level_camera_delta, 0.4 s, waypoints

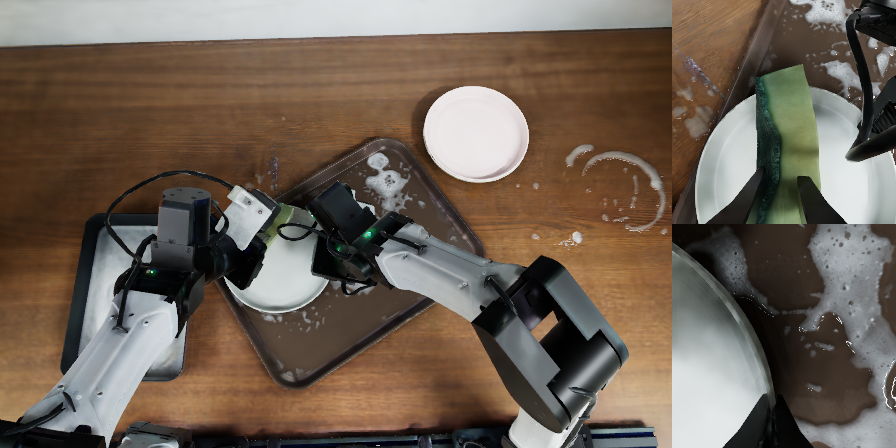R -6 871 259, -29 94 16, 94 31 -12, 4. L -112 794 279, 46 73 51, 78 -5 -63, 17. Camera 894, 0 93 35, 100 0 0

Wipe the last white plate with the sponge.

R501500500499500500496 L430480470499473504483
